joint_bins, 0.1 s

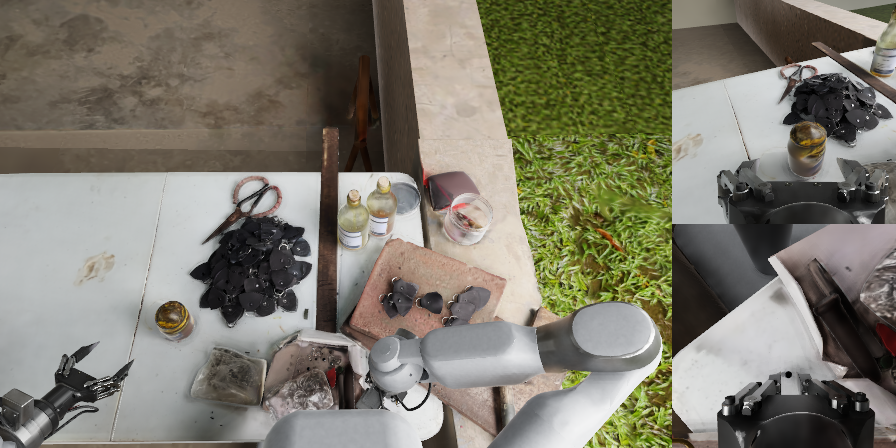R joints -125 -47 78 136 13 -28 -56, 243 -129 11, 0 0 -100, 58 81 0, 17. L joints 136 -50 -111 -124 -56 32 48, 302 437 181, 75 -32 -57, -39 -92 -1, 88. Camera 53 -35 1181, 48 1 -88, -1 -100 -1

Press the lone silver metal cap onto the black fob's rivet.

128 128 128 128 128 128 128 11 128 128 128 128 128 128 128 255
